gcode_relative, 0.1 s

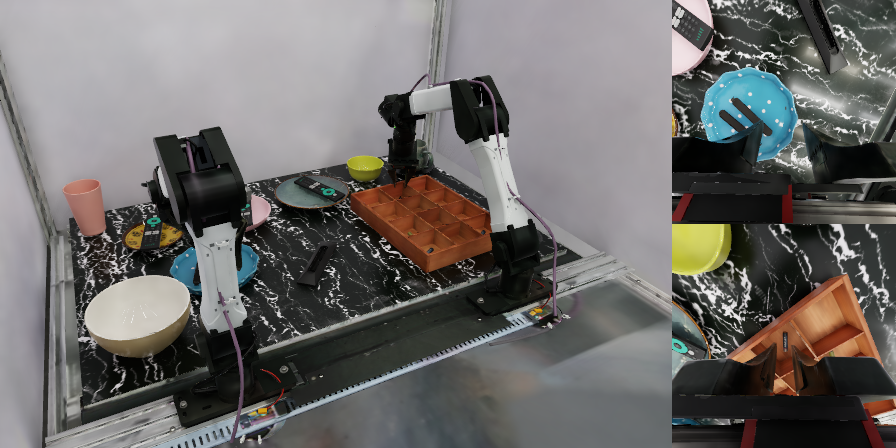R 474 -317 69, 35 -22 -91, -53 -85 0, 22. L 297 226 82, 25 -66 -70, -93 -37 2, 62. Camera -633 421 705, 78 -37 -51, -44 -90 0

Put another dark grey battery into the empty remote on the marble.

T1 G91 G1 X-2.2 Y0.3 Z-8.1 A-0.4 B0.0 C-0.1 S21.6
T2 G91 G1 X0.0 Y0.0 Z0.0 A0.0 B0.0 C0.0 S62.2
